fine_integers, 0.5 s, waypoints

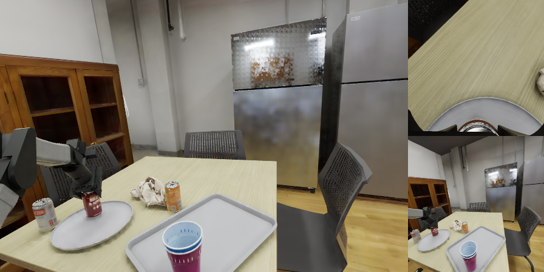R 554 274 76, 61 30 -74, 45 -89 0, 55. Camera -31 -349 452, 94 24 -23, 23 -97 -8
55424,27351,7609,-27076,-6445,-10563,5477

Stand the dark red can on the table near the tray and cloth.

56006,25031,16891,-26967,-5785,-11377,4470
